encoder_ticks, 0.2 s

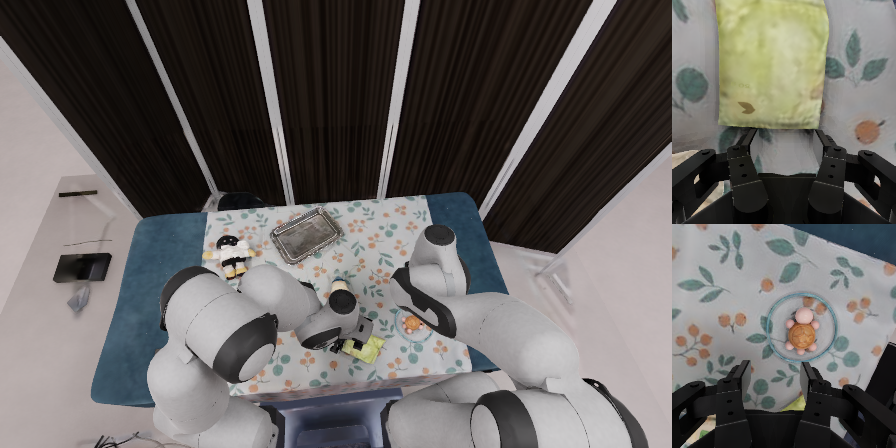R joints 17 -28 -21 -163 -14 136 35, 343 -266 174, 0 0 -100, -95 -31 0, 45. L joints -19 10 -26 -158 21 167 6, 252 -40 22, 1 0 -100, -90 43 -1, 50. Camera -91 -13 1201, 56 -2 -83, -4 -100 -1
2236,1732,1804,191,1884,3594,2445,45,1837,2166,1753,252,2290,3946,2119,50

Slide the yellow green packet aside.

2236,1733,1804,192,1884,3595,2446,45,1829,2177,1742,274,2277,3927,2111,50
